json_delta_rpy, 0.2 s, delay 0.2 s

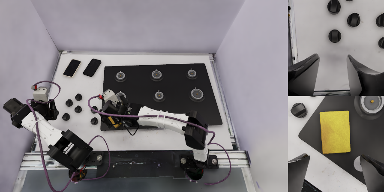R 196 140 158, 53 43 -73, 66 -75 5, 86. L 192 462 172, 71 -1 -71, 1 -100 2, 46. Camera -166 5 992, 50 -1 -87, 3 -100 2

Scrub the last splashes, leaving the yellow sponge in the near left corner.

{"right": {"position": {"x": 0.1, "y": 0.6, "z": -1.0}}, "left": {"grip": 0.54}}
